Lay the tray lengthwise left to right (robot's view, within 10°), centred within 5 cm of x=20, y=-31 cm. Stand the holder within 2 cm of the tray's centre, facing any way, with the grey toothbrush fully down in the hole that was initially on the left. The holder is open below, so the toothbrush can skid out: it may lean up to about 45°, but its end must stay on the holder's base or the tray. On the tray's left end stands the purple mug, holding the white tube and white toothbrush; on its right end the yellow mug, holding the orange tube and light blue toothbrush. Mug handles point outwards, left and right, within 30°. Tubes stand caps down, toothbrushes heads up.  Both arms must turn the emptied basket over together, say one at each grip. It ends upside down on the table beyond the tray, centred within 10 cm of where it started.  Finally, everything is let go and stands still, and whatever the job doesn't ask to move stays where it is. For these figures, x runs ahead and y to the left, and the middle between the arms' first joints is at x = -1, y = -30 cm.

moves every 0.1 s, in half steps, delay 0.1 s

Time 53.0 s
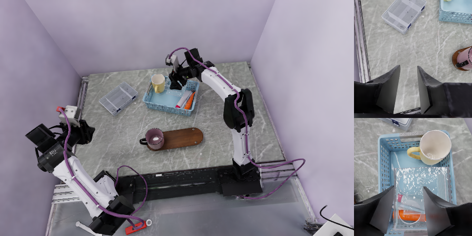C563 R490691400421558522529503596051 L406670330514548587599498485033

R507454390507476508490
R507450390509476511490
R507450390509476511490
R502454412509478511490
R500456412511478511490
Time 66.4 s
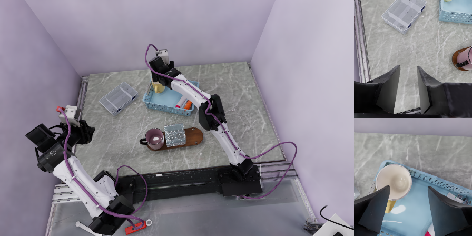C563 R479698423491555583599498512070 L406670330514548587599498485033

R494494498
R492482499
R494480500
R496482500
R498484500
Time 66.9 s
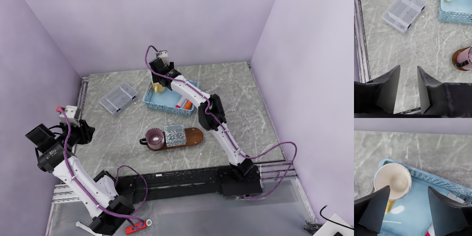C563 R479700423491555583599498512070 L406670330514548587599498485033

R498482498
R498482500
R499490508502500502465
R501502514500500500465
R501518522500500500474
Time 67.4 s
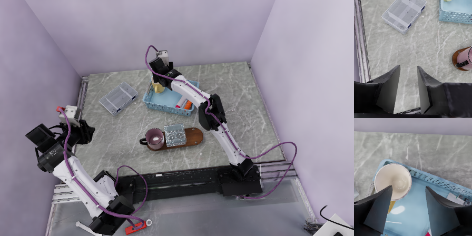C563 R479699423491555583599499512049 L406670330514548587599498485033

R496534528
R500550524
R500572526494498496500
R498584524492498494500
R497586522492498494500
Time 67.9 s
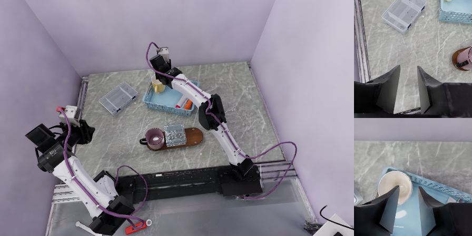C563 R478696426490552585599501511035 L406670330514548587599498485033

R495580518492496494500
R493574518492496494500
R493566518494496496500
R495566520494496496500
R497566514492496494500
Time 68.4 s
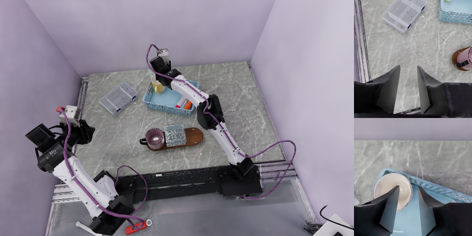C563 R478700428491552585599501510035 L406670330514548587599498485033

R497568514492496494500
R497568514492496494500
R497566512492496494500
R497562510492496494500
R497558508492494494500
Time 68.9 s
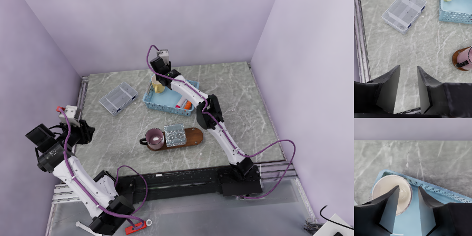C563 R478702429491552585600501510035 L406670330514548587599498485033

R499556508492494494500
R500556506492494494500
R500556506492496494500
R500552506494496494500
R500542502494498496500
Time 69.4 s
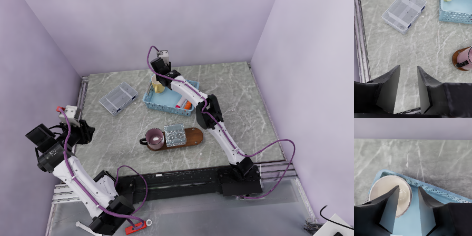C563 R478705430490553584599500511035 L406670330514548587599498485033

R498522500
hold
R498490500
R500490500
R500494500
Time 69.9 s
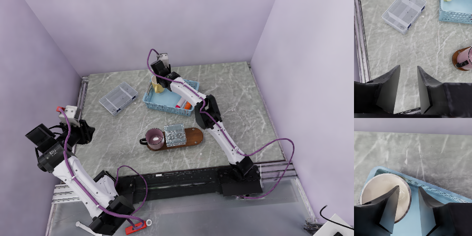C563 R478710430490555583599499512035 L406670330514548587599498485033

R500494498
R500496498
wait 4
R500498498500500500465
R502498498500500500465
R502498498500500500478
R502500498500500500493
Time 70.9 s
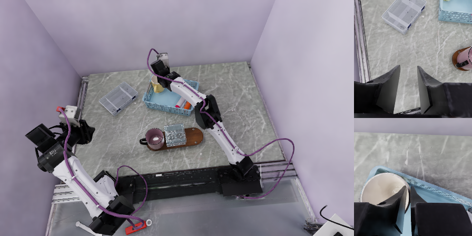C563 R478710430490555583599499512009 L406670330514548587599498485033

R502500498500500500493
R502500498500500500493
hold
hold
R504484496
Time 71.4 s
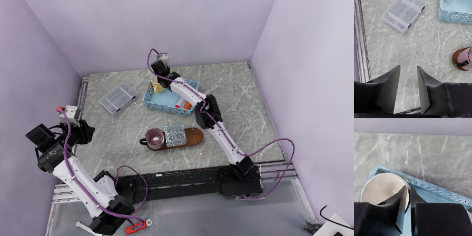C563 R478710430490554583599499512009 L406670330514548587599498485033

R506466494
R511442491
R513418487502500500493
R515388487506500504493
R515358489513500509493
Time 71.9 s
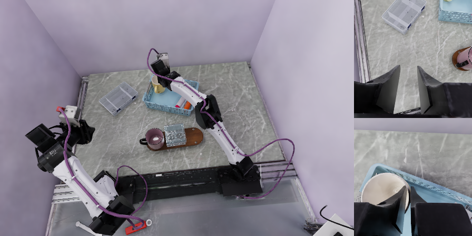C563 R479709429491557582599498512008 L406670330514548587599498485033

R508328493521498513493
R500334500525498518493
R496354506525500518493
R494356502525498518493
R501374482517490509493
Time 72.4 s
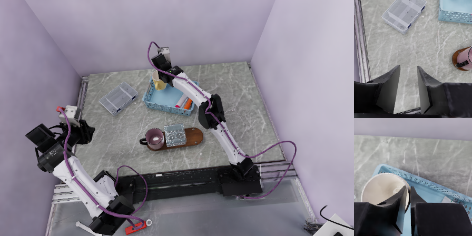C563 R481697427490555583599498513008 L406670330514548587599498485033

R509376460514482503493
R520380437508476499493
R523380427506472496493
R517388429506472498493
R515406427504470496493
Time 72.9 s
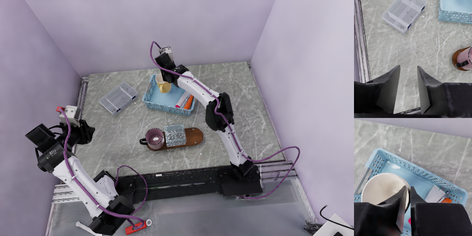C563 R487690417488560579597491522008 L406670330514548587599498485033

R513428421500468494493
R513444417497468490493
R512444413495466490493
R510440410497466492493
R512438411497466492493
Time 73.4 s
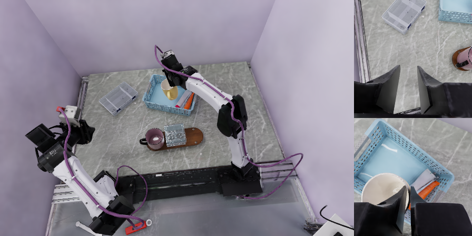C563 R494686402482567572591485537008 L406670330514548587599498485033

R514440407495460490493
R514444407493456490493
R509458420489452487493
R504472432487448487493
R497480446485446487493
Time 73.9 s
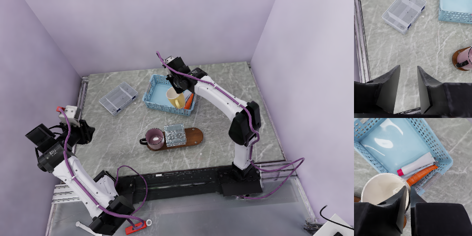C563 R500681387475575561580480557008 L406670330514548587599498485033

R497486452485446489493
R499480454485446491493
R497474458486446495493
R498470464488446499493
R500470468490448503493
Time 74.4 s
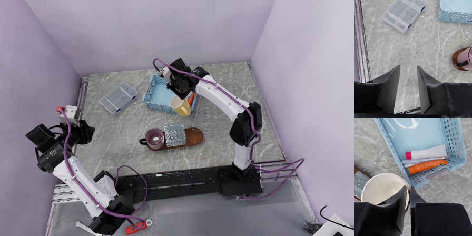C563 R501684378468585542558482580008 L406670330514548587599498485033

R500474464488446505493
R501474460488444507493
R499472456487444511493
R497472452485442513493
R497472450487442519493
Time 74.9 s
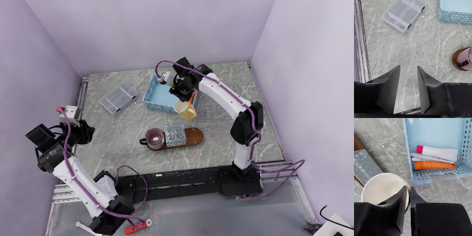C563 R503686373461589523533490594008 L406670330514548587599498485033

R499472446485442521493
R500474444486442525493
R502478438484444527493
R502484434484444531493
R500484432482446535493
